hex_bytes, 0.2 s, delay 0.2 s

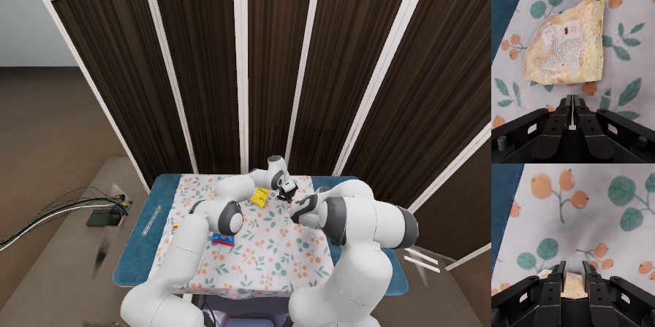R 318 1056 594, -6 99 13, -91 0 -41, 20. L 247 1059 742, 33 93 -14, -87 25 -42, 3. Camera 1104, -1 71 71, 100 1 0

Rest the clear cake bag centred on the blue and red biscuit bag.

8037FC856800800800C277F28128497F98037FBCA0
